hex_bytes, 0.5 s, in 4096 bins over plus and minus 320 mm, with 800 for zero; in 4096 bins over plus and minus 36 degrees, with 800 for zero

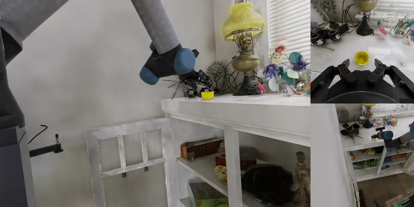R 216 4 845, 66 66 37, 49 0 -87, 85. Camera 451, -1 7 100, 100 8 0

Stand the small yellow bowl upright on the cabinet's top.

8078037DC800800800004
